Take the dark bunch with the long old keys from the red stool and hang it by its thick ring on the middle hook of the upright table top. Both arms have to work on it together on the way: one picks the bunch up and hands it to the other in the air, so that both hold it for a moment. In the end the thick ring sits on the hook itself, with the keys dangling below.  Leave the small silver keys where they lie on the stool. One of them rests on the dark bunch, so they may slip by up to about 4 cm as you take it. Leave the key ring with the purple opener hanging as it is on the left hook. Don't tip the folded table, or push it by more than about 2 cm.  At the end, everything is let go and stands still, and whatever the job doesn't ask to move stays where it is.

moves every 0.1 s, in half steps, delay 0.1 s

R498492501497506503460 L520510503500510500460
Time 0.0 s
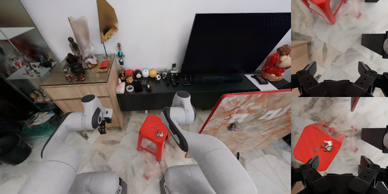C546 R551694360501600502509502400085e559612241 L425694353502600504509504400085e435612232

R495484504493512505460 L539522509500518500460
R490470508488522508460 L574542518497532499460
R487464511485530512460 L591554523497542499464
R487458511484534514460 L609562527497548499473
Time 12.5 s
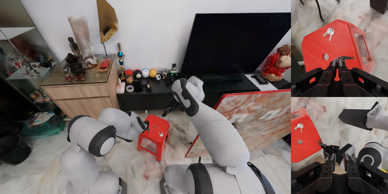C546 R531677368444581483441447439018e558605261 L503744379552585513444545431004e443611299

R440554517499518532500 L468426494485484459496
R438552516499518534500 L466430493485484459496
R438552516499520534500 L466430495487484458496
R440552517499520534500 L468430494487484458496
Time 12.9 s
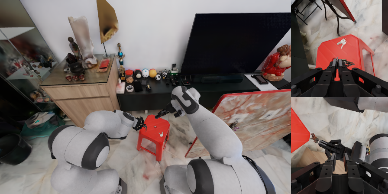C546 R518688372424565490449432448018e559605265 L496729378573567513468550420004e439606287

R440552517499520534500 L468430494488484460496
R443550518499518534500 L468432494486484460496
R447550517501518532500 L471432496487484462496
R454542514501516527500 L475442496490486467496
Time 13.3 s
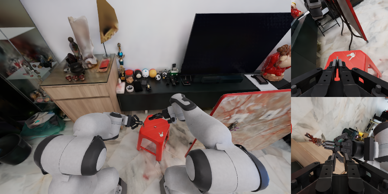C546 R506698374410544500461420455018e559604274 L489716377588545517493547412004e438605281

R458534513500514523500 L478450497492488471496
R472524510500510517500 L486462496493492479496
R481518507500508513500 L489470500495496485496
R493506505502504506500 L496482499497498492496
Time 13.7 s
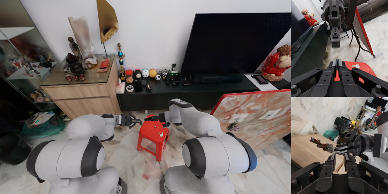C546 R500704376405532506468415459018e559604282 L486708377592532521506542409004e437605278

L500492500
L502496499
L503494501
L503494501
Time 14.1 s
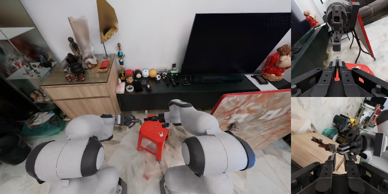C546 R499704377405531507469415458018e559604283 L485707377593531521507542409004e437605278

L503494501
hold
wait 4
R500500500484506502500
R497502499467512503500
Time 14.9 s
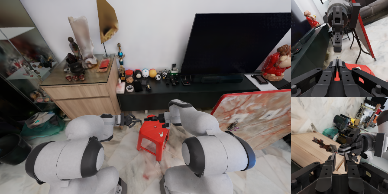C546 R499704376405531507468413463018e559604282 L486707377593531521507542409004e437605278

R496500499451516505500
R494500500440520504500
R494500502438520505500
R494500502438520505500
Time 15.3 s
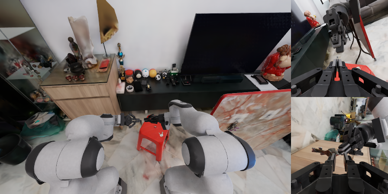C546 R499705376405531508469405506018e559604283 L486707377593531521507542409004e437605278

R494502502436520506500
R494502502438520505500
R494502502438520505500
R494500502438520505500
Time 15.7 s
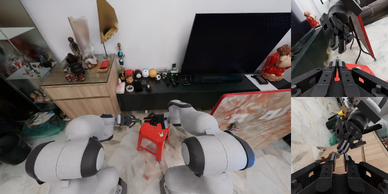C546 R498705376405531508478419554018e558604283 L486707377593531521507542409004e437605278

R494502502438520505500
R494502502436520504500
R494502502448516504500
R494502502461512503500
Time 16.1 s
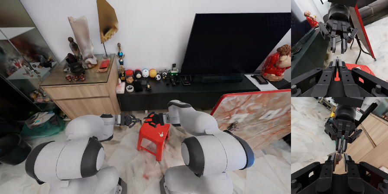C546 R498705376405531508489447584018e558604283 L486707377593531521507542409004e437605278

R488504502479506501500
R480508503
R476508504
R479508505
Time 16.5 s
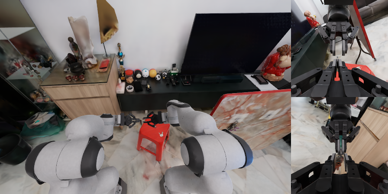C546 R495706376405531507493458591018e558604284 L486707377593531521507542409004e437605278

R487506505
R489504504
R492502503
R495502504
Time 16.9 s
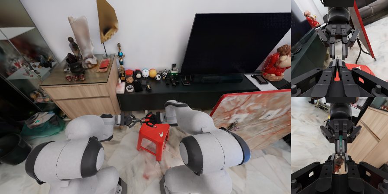C546 R493707376405531507493458590018e557604285 L486707377593531521507542409004e437605278

R499502503
hold
hold
hold
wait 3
